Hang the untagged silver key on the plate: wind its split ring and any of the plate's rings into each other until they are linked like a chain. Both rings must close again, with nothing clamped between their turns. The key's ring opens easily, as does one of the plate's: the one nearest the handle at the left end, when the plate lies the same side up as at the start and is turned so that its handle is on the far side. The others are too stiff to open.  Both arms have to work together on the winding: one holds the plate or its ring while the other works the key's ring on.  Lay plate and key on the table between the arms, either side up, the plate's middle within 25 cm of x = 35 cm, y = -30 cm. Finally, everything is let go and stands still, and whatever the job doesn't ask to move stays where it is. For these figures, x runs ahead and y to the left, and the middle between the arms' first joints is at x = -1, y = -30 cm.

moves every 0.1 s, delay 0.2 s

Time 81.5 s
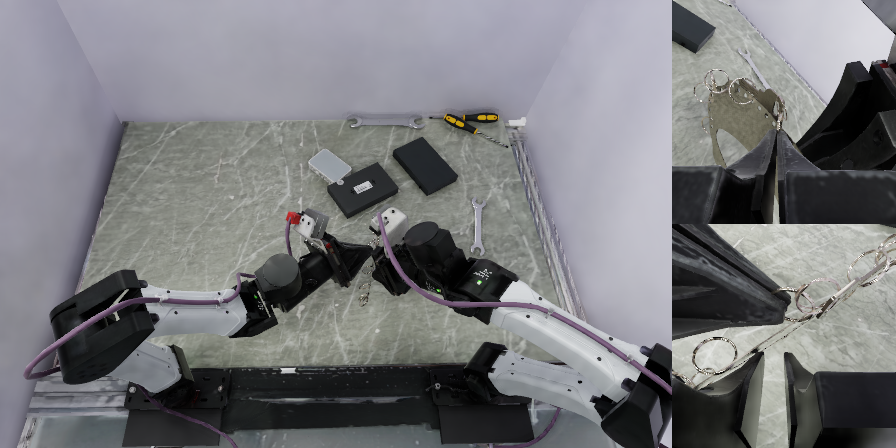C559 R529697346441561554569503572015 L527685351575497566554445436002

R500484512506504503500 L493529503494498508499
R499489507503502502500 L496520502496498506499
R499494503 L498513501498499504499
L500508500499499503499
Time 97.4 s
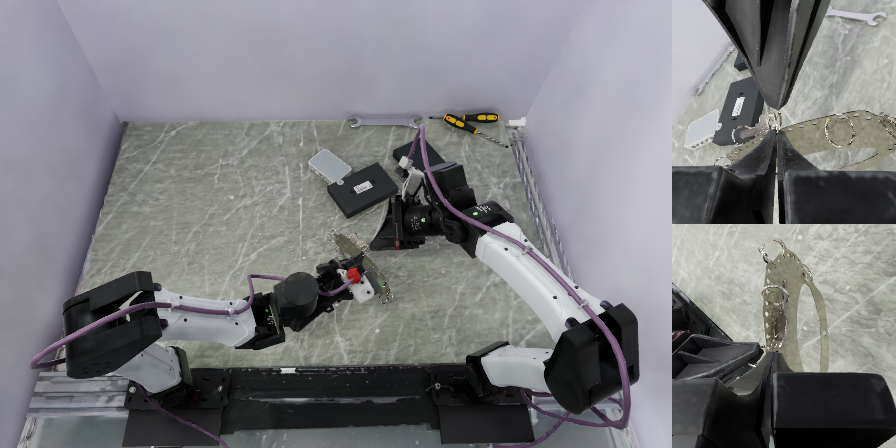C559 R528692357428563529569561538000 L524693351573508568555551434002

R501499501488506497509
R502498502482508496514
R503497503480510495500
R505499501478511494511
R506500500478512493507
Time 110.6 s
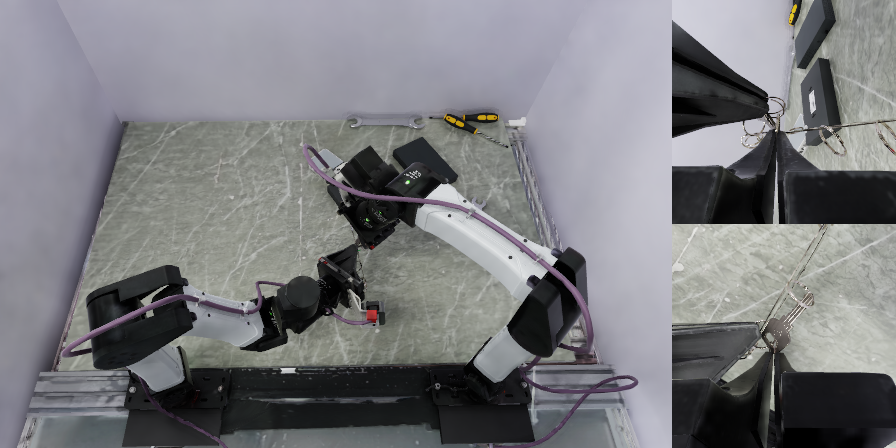C559 R524693358472591529573500568003 L522697356573510568513595472002

R501502499 L502494500
R501502500 L502494500
R501502500 L502494500
R501502500 L502494500
R501502500 L502494500
L502494500
L502495498496500493500
L503497497491500489500
L502497497486499485500
L502496497484499482500
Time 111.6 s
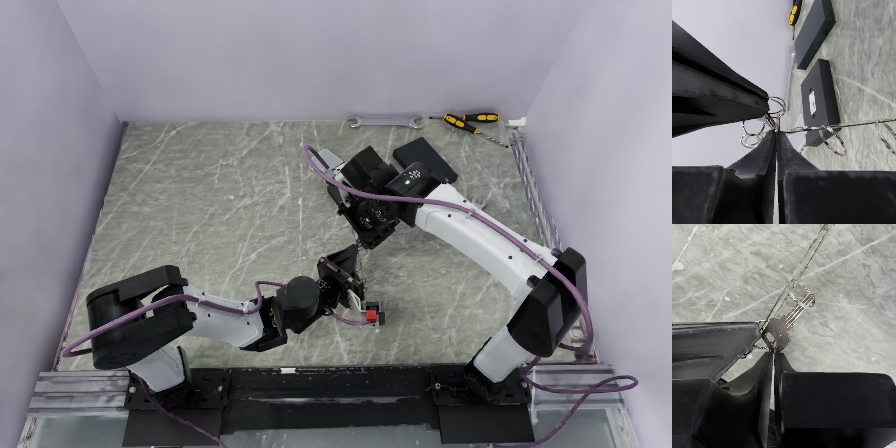C559 R524693358473592529573500568003 L522697356573510567514594470002

L501495498482498481500
R499498502 L501494499481498480500
R499498502 L501494499485499485500
R499498503 L501494499490499489500
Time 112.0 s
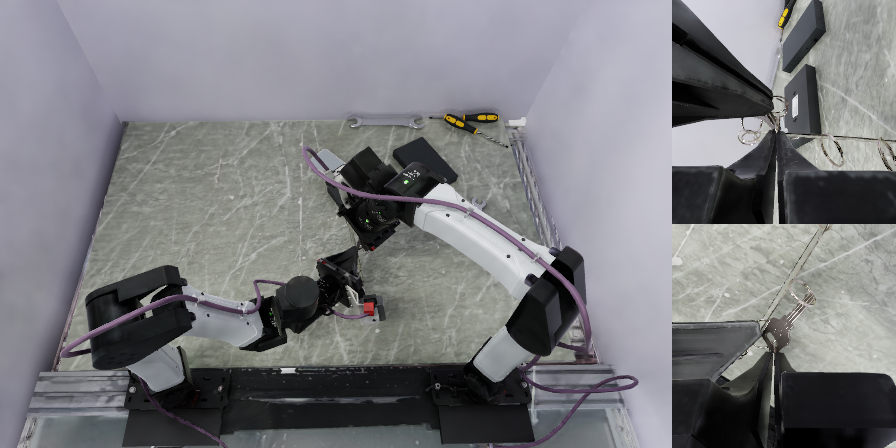C559 R524694357473592527573501568003 L522697355573509567528586458002

R499498502 L501494499494500494500
R499498502 L501494499496500496500
R499498502 L501494499497500497500
R499498502 L501494499497500497500
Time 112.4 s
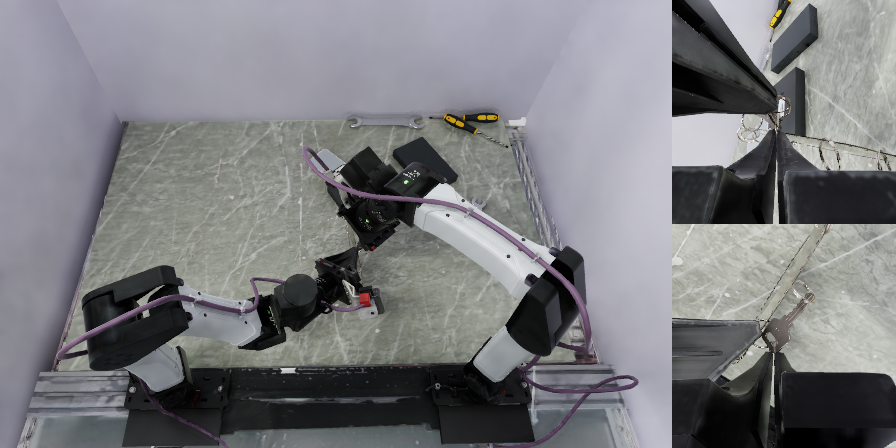C559 R524694357473592527573501569003 L522697355574508567534581453002

R499499502 L501495499
L502495500
L502495500
R501499501 L503495500
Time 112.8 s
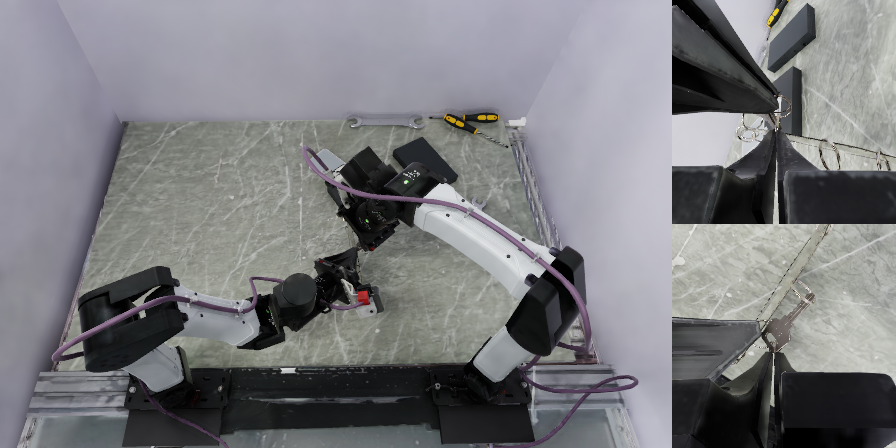C559 R524694357472592527572502569003 L522697355573509567535579450002

R501499501 L503495500
R502499501 L502495500
L502495500
L502496500
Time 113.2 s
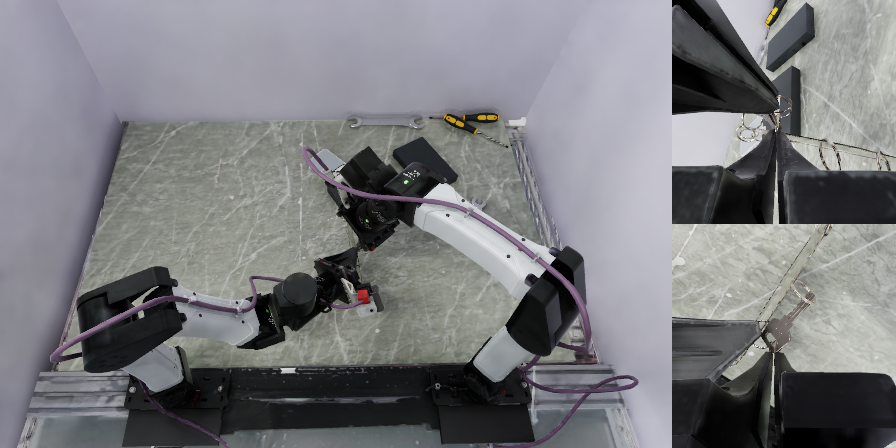C559 R524694357473592527573501569003 L522697355573510567535579450002

L502496500
L501497500
L501497499
L501498499
